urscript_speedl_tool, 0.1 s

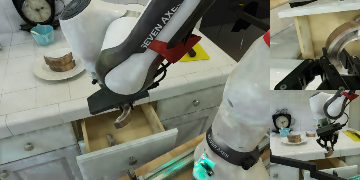R -18 471 423, 26 95 16, -94 29 -19, 27. Camera 714, 1 69 73, 100 -1 0

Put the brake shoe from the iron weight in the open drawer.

speedl(in_tool([0.000, 0.000, 0.000, -0.02, 0.04, -0.01]), a=5)
rq_move(254)
